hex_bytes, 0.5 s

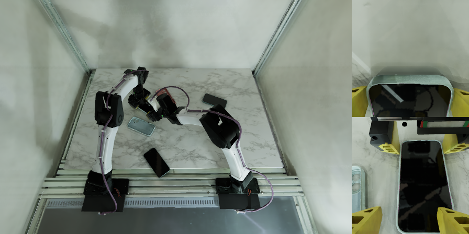R -127 802 505, -64 61 46, 60 2 80, 54. L -209 838 589, -8 100 6, 61 0 79, 75. Camera 851, 1 87 50, 100 -1 0

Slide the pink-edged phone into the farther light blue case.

57D46744B72B7F98943A68338046287F38037FF4F1
